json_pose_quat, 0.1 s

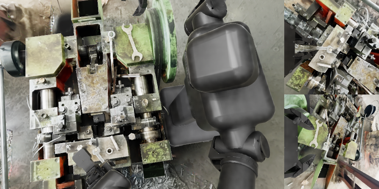R 266 -434 157, 52 24 -82, 40 -92 -2, 94. L 464 236 57, 10 -17 -98, -84 -55 1, 13. Camera 290 164 913, -4 -24 -97, -99 15 0
{"right": {"position": [0.266, -0.434, 0.157], "rotation": [0.069, -0.934, -0.191, -0.293], "gripper": 0.094}, "left": {"position": [0.464, 0.236, 0.057], "rotation": [0.052, 0.875, -0.473, 0.087], "gripper": 0.013}}

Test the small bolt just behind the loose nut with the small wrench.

{"left": {"position": [0.472, 0.240, 0.059], "rotation": [0.048, 0.869, -0.484, 0.089], "gripper": 0.000}}
